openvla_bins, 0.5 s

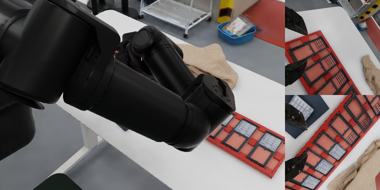R 22 15 1061, 26 42 87, 97 -16 -20, 67. L -265 -222 1285, 40 29 87, 35 83 -44, 66. Camera 763, 0 -74 -67

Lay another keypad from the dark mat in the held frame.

103 131 126 113 71 84 179 128 133 131 119 122 87 180
